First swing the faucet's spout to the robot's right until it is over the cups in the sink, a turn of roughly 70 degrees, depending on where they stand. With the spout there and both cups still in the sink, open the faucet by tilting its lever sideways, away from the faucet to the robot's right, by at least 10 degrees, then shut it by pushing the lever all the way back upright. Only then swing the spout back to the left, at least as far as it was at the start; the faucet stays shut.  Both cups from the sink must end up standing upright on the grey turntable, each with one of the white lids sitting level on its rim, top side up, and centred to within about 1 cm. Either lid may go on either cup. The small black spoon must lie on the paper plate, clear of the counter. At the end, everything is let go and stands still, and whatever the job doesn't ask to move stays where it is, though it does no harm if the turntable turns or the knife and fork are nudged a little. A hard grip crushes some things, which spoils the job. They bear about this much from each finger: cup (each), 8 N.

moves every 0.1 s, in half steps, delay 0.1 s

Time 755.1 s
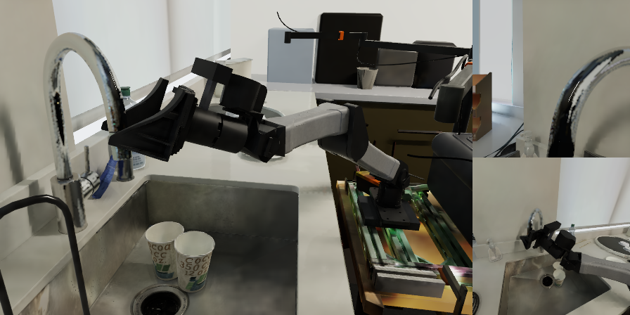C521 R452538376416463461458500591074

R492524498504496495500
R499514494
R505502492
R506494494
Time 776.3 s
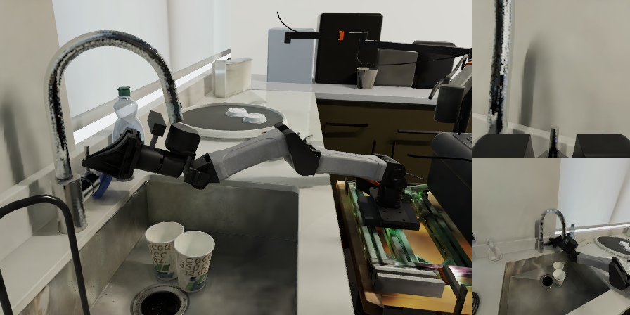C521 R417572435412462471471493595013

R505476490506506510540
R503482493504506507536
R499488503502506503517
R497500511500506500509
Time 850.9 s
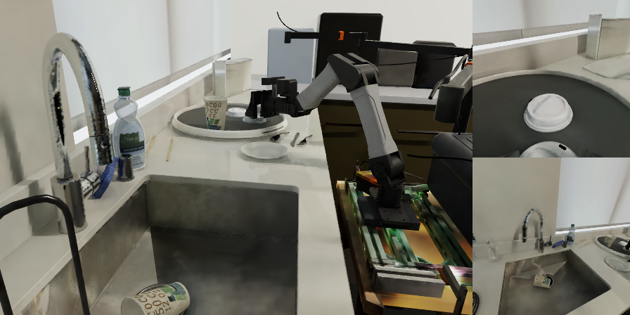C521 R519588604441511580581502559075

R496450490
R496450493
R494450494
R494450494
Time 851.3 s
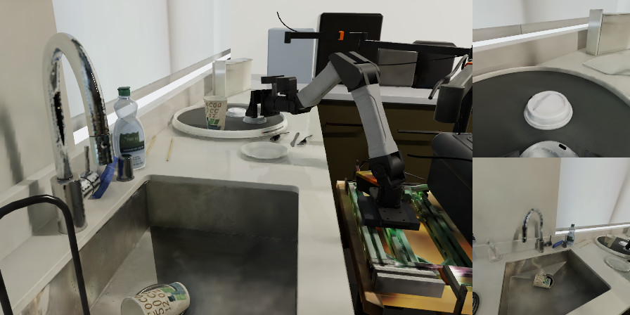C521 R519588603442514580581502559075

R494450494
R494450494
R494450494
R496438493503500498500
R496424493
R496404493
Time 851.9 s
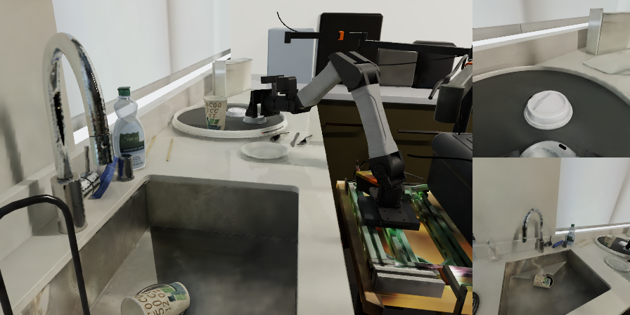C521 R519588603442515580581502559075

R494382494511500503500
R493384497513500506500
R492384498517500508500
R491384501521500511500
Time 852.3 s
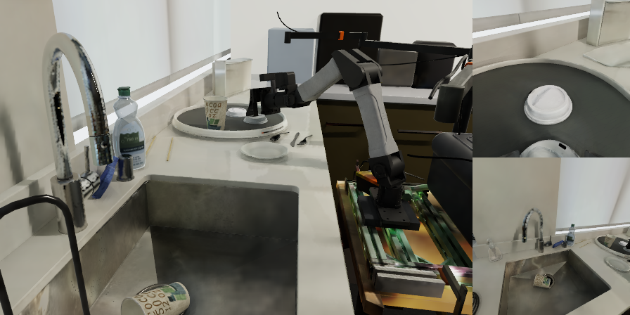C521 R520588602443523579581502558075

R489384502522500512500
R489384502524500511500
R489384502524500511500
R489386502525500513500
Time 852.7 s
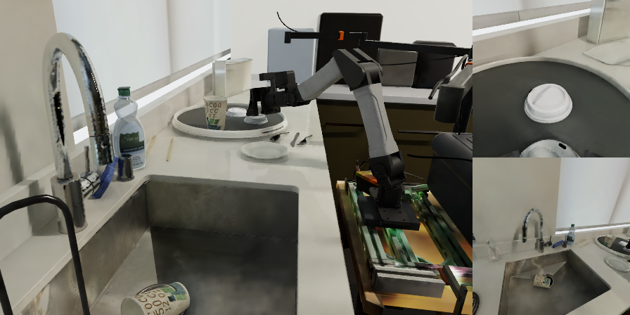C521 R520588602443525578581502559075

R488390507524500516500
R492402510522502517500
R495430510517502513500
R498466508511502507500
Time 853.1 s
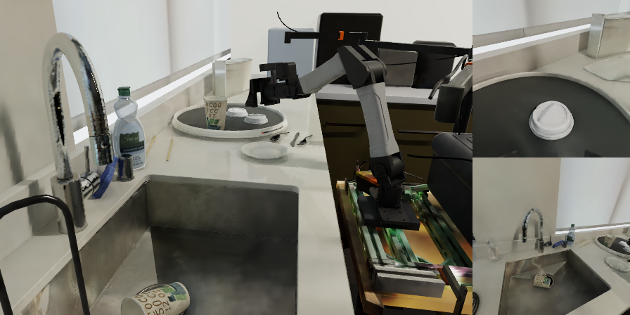C521 R519575602442516580581501559075

R497494507505500504500
R498506504
R497508502
R498512501
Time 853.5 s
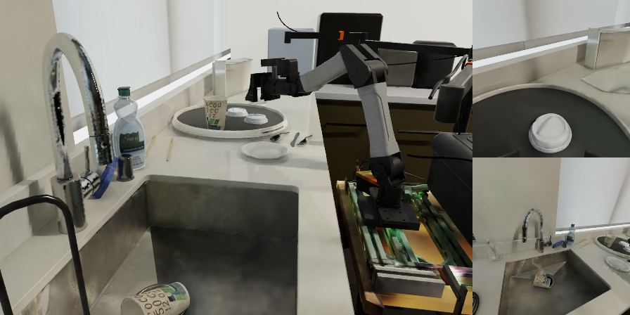C521 R518572603442512580581500559075

R498514501
R498516501
R500518500
R500518500
R500516500
R500516500
R500516500
R500516500
R500516500
R500514500
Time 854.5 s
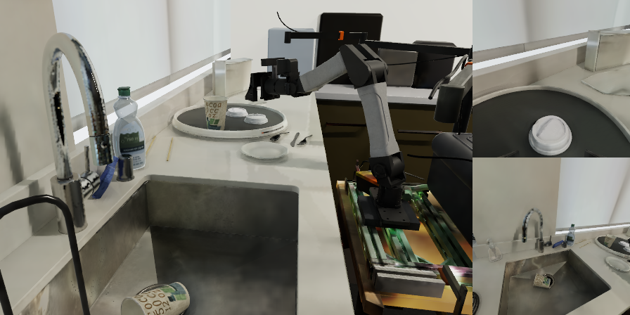C521 R518572603442512581581500559075

R500510500
R500506500
R501504497
R502504499
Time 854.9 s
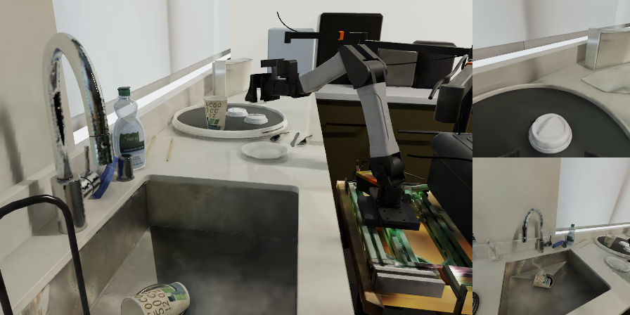C521 R518573603442512580581500559075

R503512498501500502500
R504520500504500502500
R505532497
R503534498
R503526498
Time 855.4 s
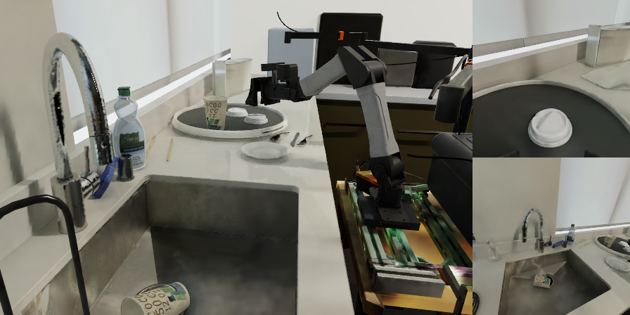C521 R519578602442512580581500559075

R501516497503500501500
R501508497
R502506499
R502510499
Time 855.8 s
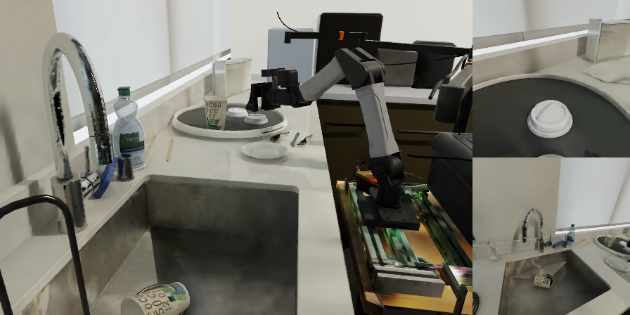C521 R519581602442512580581500559075

R503516498500500500500
R502518499
R502512499
R502506499
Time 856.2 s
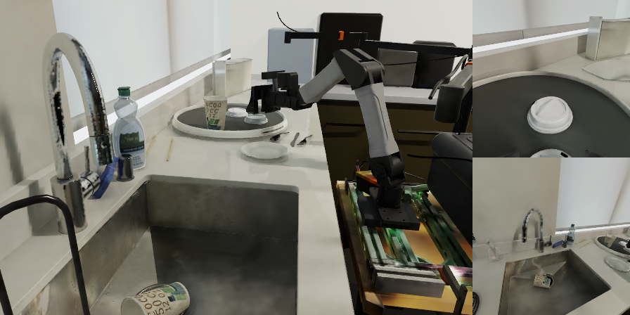C521 R519584601442513580581500559075

R500500500
hold
hold
R498498497
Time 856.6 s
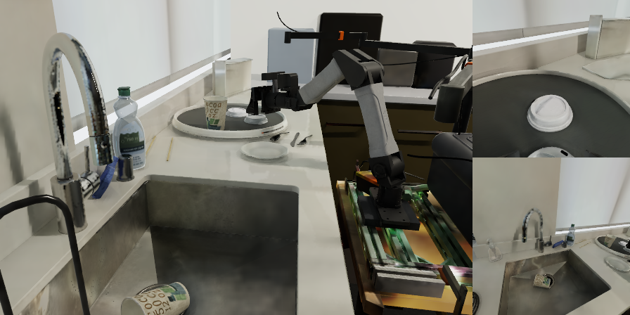C521 R519584601442513580581500559075

R495498496
R495500496
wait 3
R499502498
R498506497500498500500
R498506497
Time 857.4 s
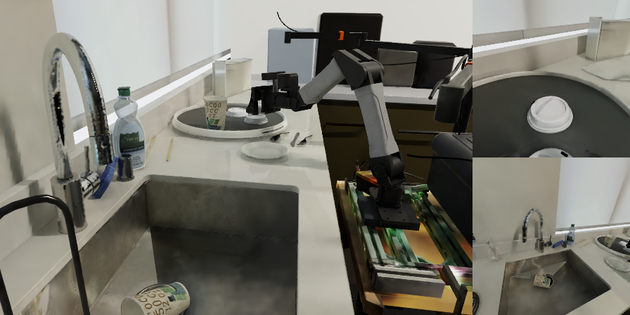C521 R519584601442512580581500559075

R498506497
R499504498
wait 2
R497504499
R496506498
R496506498
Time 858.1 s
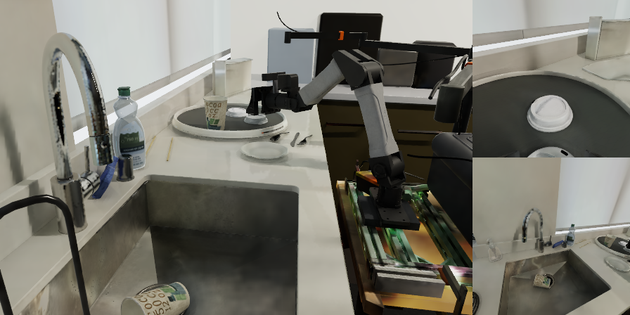C521 R519585601442512580581500559075

R496504498
hold
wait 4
R497504499
R498510501501498502500
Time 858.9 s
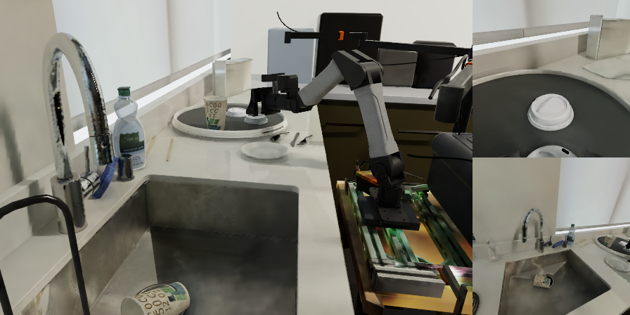C521 R519585601442512580581500559075

R500520500
R500524500
R500522500
R500514500
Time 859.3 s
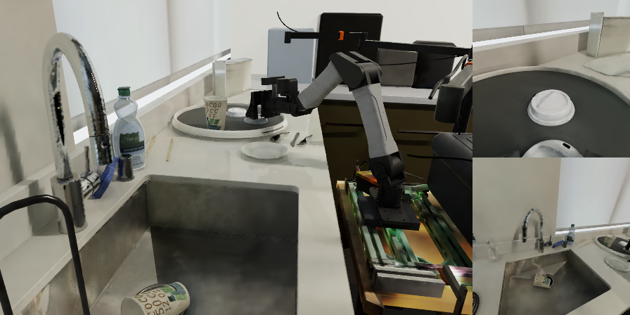C521 R519588601442512580581500559075

R502516499
R502524499
R502528499496500498500
R503528498495500496500
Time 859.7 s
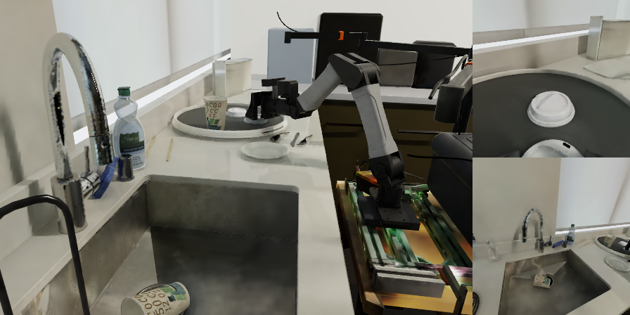C521 R519588601441508581581500559075

R502528496492500495500
R504528495492500495500
R504528495491500494500
R504528495491500494500
R504528495491500494500
R504528495492500495500
R504526495492500495500
R504526495492500495500
R504526495492500495495
R502526496494500494495
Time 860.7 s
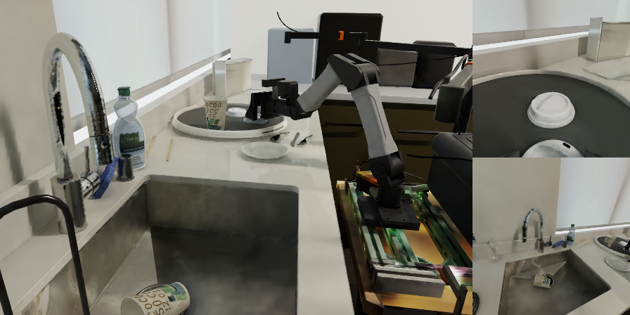C521 R519588601441508581581500559074

R502524496494500494495
R503524498494500494495
R503524498494500494495
R503522498494500494508
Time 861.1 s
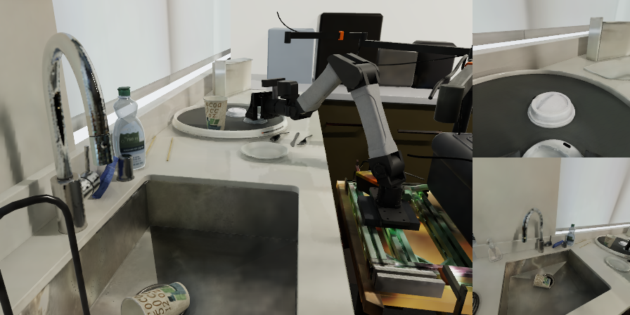C521 R518588601441508581581500559073

R503522498494500494500
R503522498494500494500
R503522498494500494500
R503522498494500494500
R503522498494500494500
R503522498494500494500
R503522498492500495500
R506506494489500493500
R508492490484500489500
R508456490485500488500
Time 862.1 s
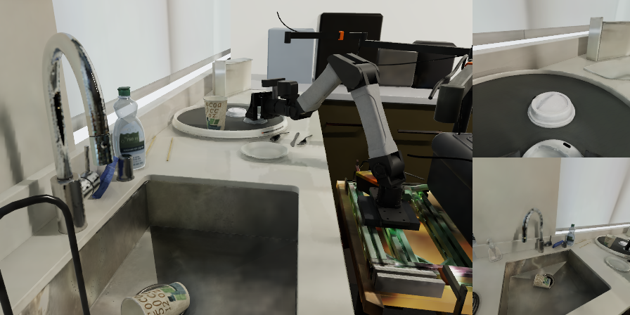C521 R518588601441509580581500559073

R508418490486500490500
R508372490490500492500
R507324493
R505324497508500505500
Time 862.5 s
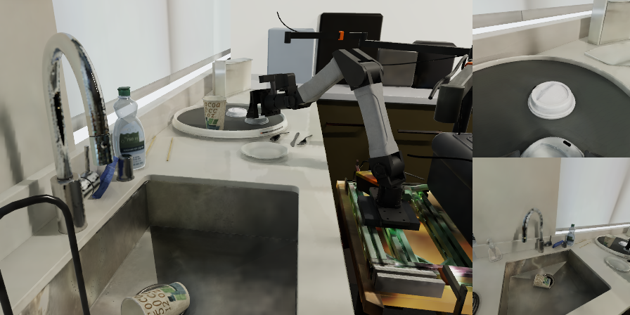C521 R520588599444529577581500559073

R500330500517500513500
R499346503523500518500
R492312498525498517500
R488308503527498521500
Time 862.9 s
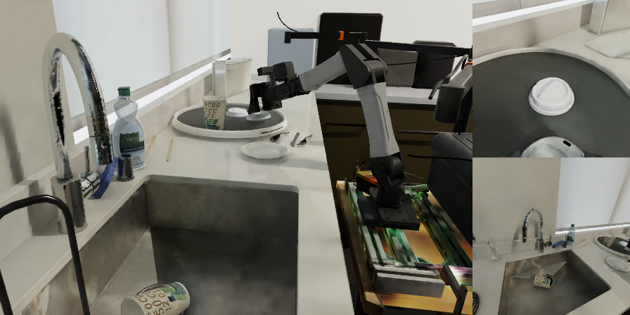C521 R521586597445537575581500559073

R485300510533498526500
R486316508536498527500
R492336505533498526500
R490340506532498525500
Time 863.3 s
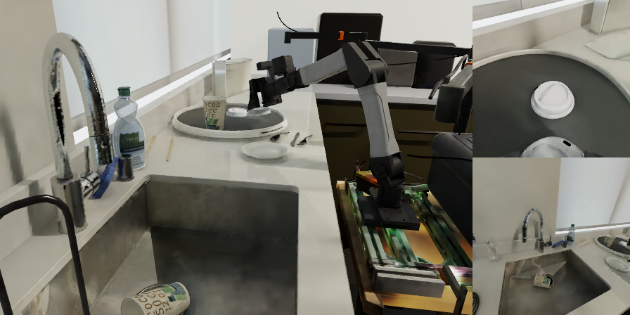C521 R521581597445538575581500559073

R489338509535498525500
R489342509535498525500
R486318497528496522500
R470352471522490517500
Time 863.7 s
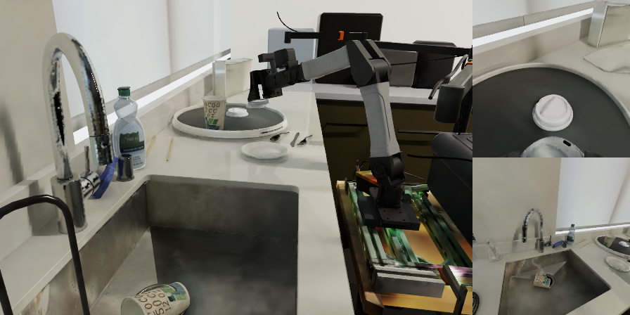C521 R520569598443529577581500559073

R455400448514486510500
R449468426504482502500
R461518444495486496500
R464544450490488492500
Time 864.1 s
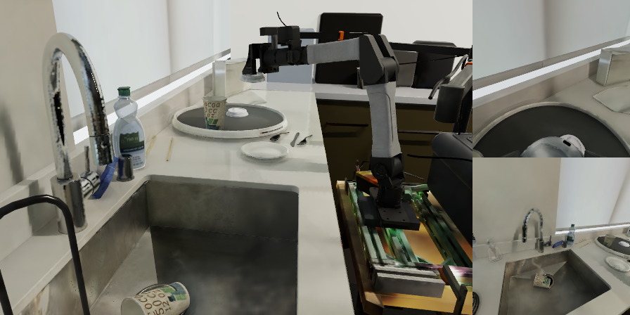C521 R511545589434512574575500566073

R471552450490488492500
R472552447492488491500
R471544445493488493500
R480536461494492494500
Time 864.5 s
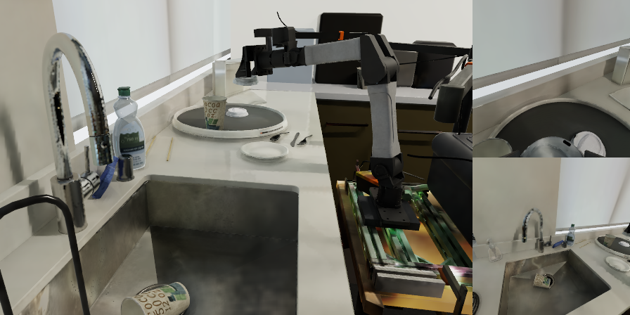C521 R506548581430515570570500571073

R488534470496494493500
R493534478496496493500
R493538478494496494500
R493538478494496494500
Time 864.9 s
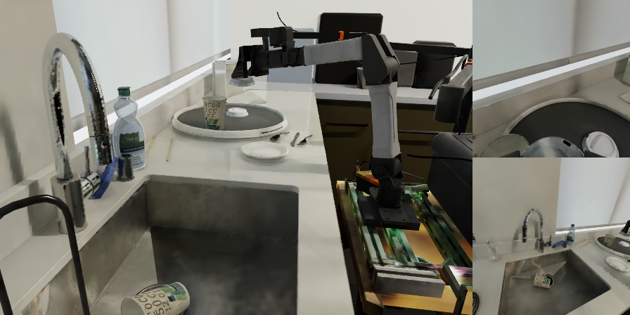C521 R503548577427515567568500573073

R494540480494496494500
R494536483496496493500
R494536483496498493500
R493534481496496493500
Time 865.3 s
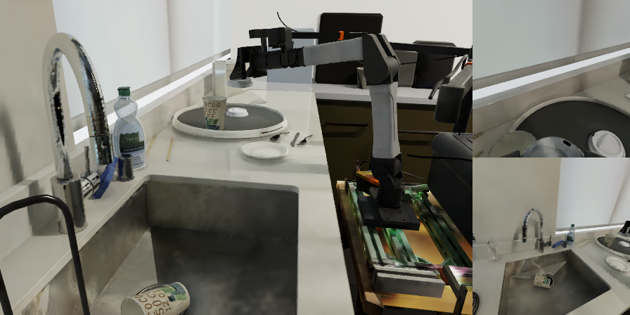C521 R501548574426516565566500575073

R498534485497498495500
R502536492496500493500
R505536497496502493500
R504534500497502495500
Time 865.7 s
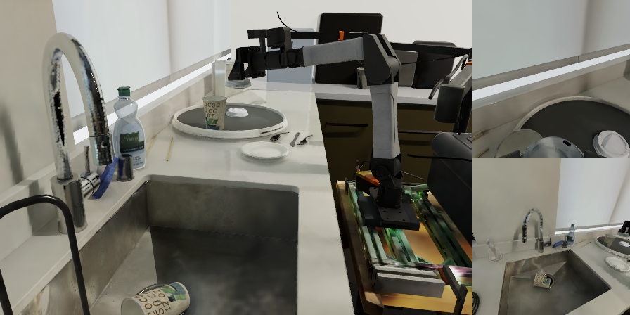C521 R500548572425516564565500576073

R506534501497502495500
R506534501497502495500
R504528502
R502512503
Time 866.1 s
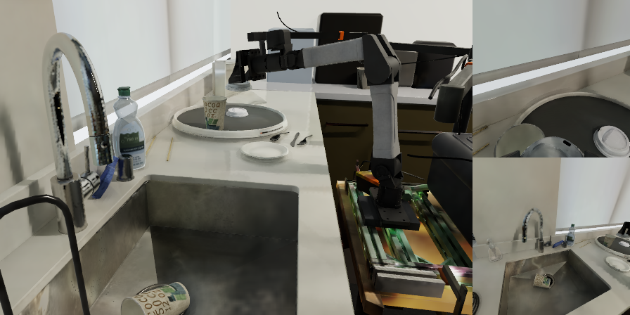C521 R501552572425519564565500576073

R499502503
R499498503
hold
hold
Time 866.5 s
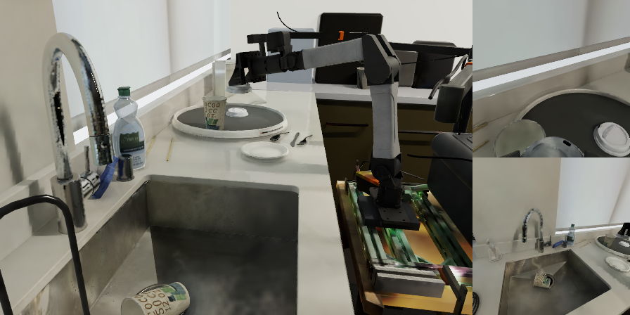C521 R501553572426519564565500576073

hold
hold
hold
hold
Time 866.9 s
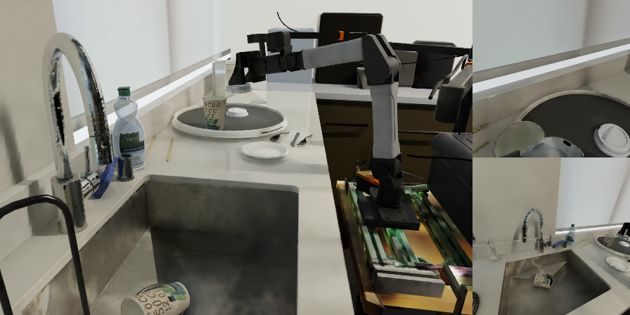C521 R501552572425518564565500576073

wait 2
R478504502499498498500
R456506501498494497500
R436504503498492497500
R421510505498492497500
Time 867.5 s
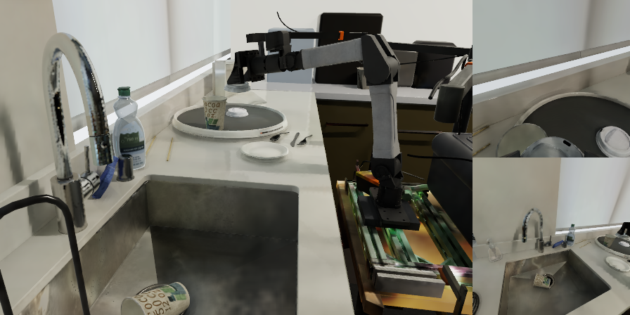C521 R497550572424516563564500577073

R421522505494492494500
R429532507492492491500
R450534507491496489500
R458534508492496491500
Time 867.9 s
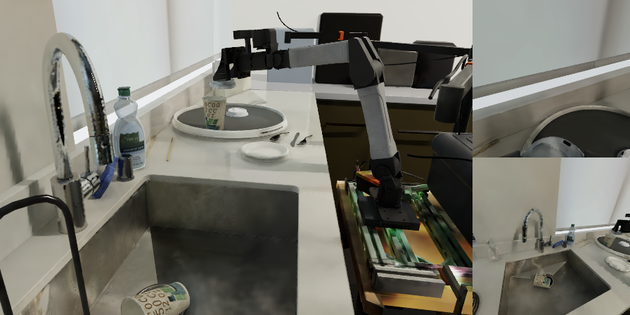C521 R485549572421514559560500580073

R461534506493496493500
R459532507496496493500
R465544505495496492500
R473548505495498492500
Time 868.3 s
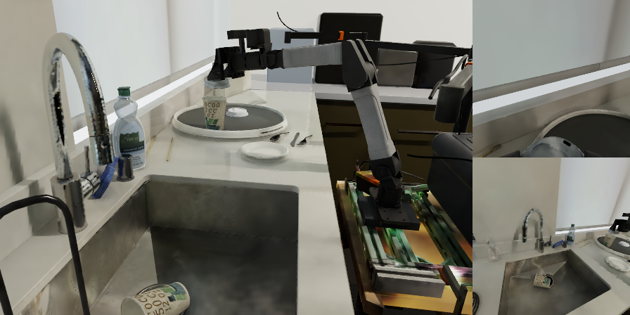C521 R481549572420514558559500581073

R480544506496498493500
R484542508496498493500
R485544507496500493500
R485548507496500493500
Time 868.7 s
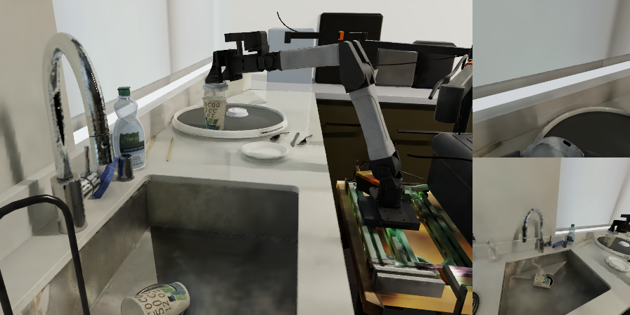C521 R480551572420515558559500581073

R485554507496500493500
R485554507496500493500
R487554506495500492500
R487550506495500492500
R487548506496500493500
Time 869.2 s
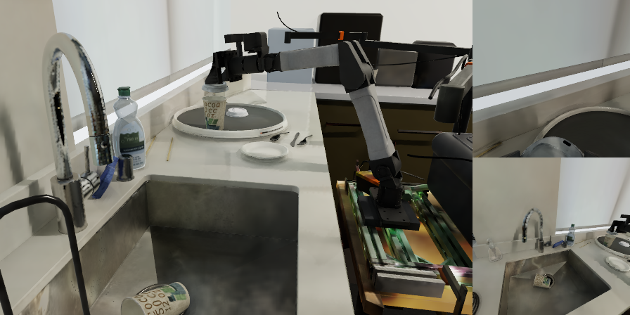C521 R480552572420515558559500581073

R488548507496500493500
R488548507496500493500
R490544506496500493500
R495532503496500493500
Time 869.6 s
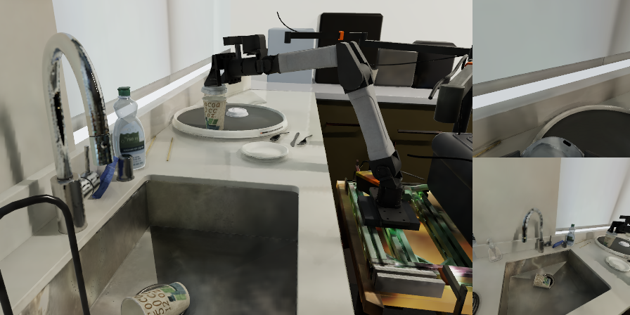C521 R479556573420517558559500581073

R498512501
hold
R502494499
R502494499
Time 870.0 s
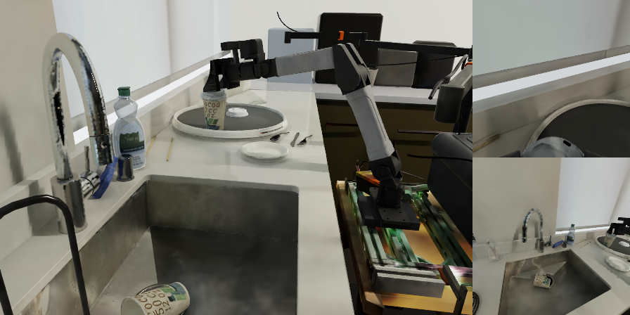C521 R478559573420519557558500581073

R502494499
R502494499
R503494501
R502494499
R502492499
R501488502
R501488502
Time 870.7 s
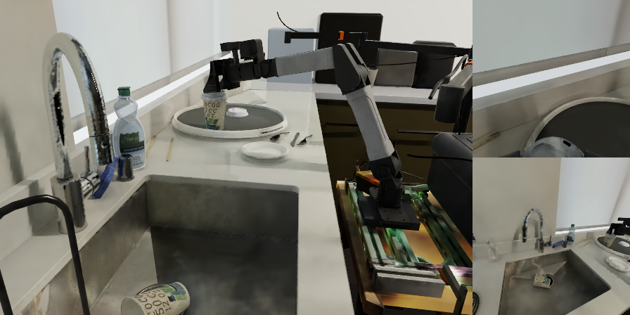C521 R479559573420520557558500581073

R501488502
R500492500
R500494500
R500494500
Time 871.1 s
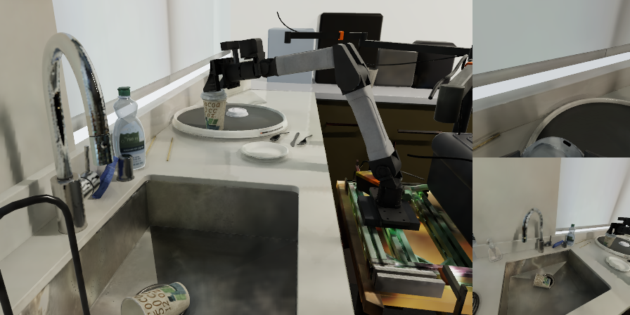C521 R479559573420520557558500581073

R500494500
R500494500
R500494500501500502490
R500496500
R500496500501500502460
R500496500501500502460
R500496500501500502460
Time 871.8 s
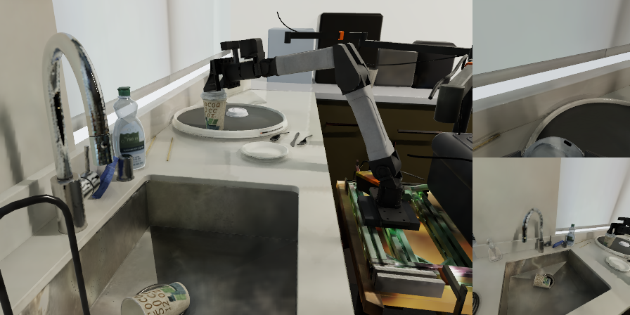C521 R479558573420520557559500581071

R500496500
hold
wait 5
R500498500501500502514
R500498500501500502505
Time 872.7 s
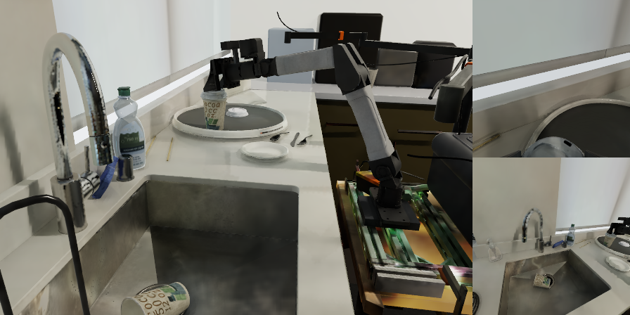C521 R479558573420519557559500581071

hold
hold
R502504499
R503506498
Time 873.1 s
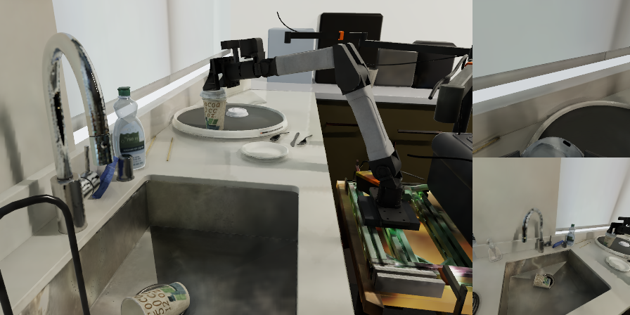C521 R478557573420518558559500581074

R503506498
R503504498
hold
R502494499
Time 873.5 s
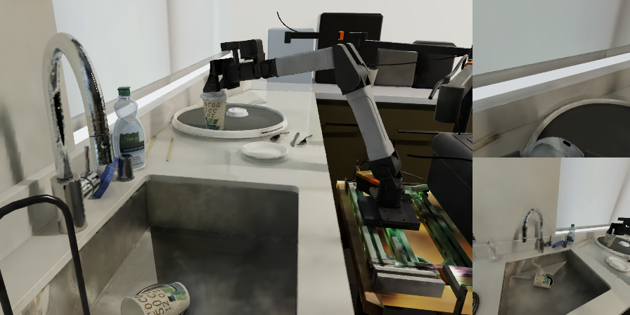C521 R478559573420519557559500581074

R502494499
R502494499
R502494499
R502494499
R502496499
R502496499
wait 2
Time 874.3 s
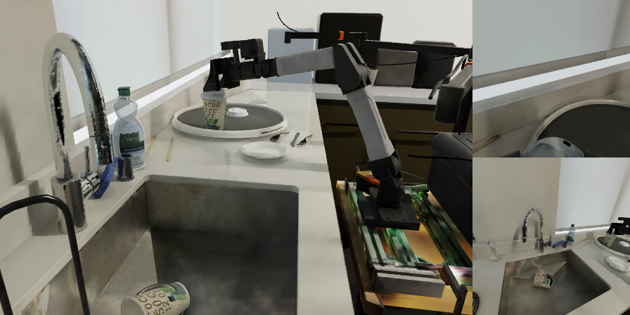C521 R479558573420518558559500581074

hold
hold
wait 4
R500504500499500498460
R500504500499500498460
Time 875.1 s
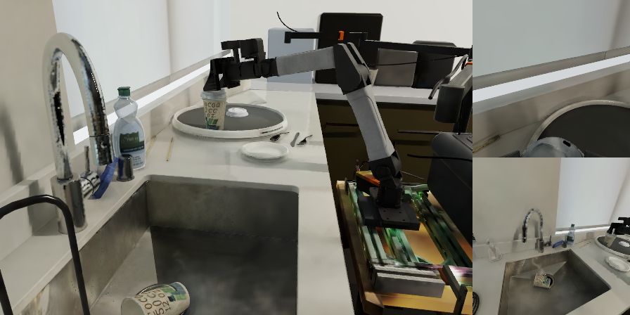C521 R479558573420518558559500581071

R500502500497500499460
R500502500497500499460
R500502500499500498460
hold
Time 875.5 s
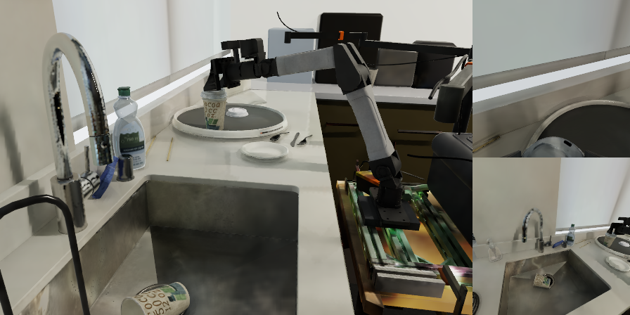C521 R479558573420518558559500581071

hold
hold
hold
hold
R498496501
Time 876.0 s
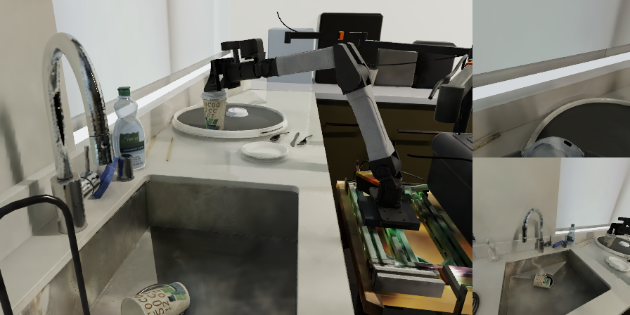C521 R479559573420519557559500581071

R498496501
R498494501
R498494501
R498496501
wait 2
